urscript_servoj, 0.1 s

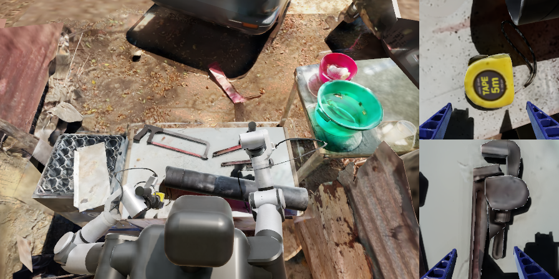R joints -55 -21 4 -65 -14 104 -5, 483 -273 68, 9 -22 -97, -96 -27 -3, 61. L joints -3 53 -16 -143 42 96 58, 248 237 72, 25 -7 -97, -30 -95 -1, 81. Camera 23 -49 1208, 45 1 -89, 3 -100 0
servoj([-0.9552, -0.3715, 0.0698, -1.1404, -0.2465, 1.8109, -0.0902]) # right
rq_move(105) # right
servoj([-0.0601, 0.9210, -0.2713, -2.4920, 0.7291, 1.6785, 1.0085]) # left
rq_move(55) # left

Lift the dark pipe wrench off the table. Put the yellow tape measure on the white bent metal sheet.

servoj([-0.9768, -0.3709, 0.0659, -1.0786, -0.2489, 1.7912, -0.0541]) # right
servoj([-0.0593, 0.9230, -0.2718, -2.4920, 0.7335, 1.6753, 1.0050]) # left
rq_move(56) # left
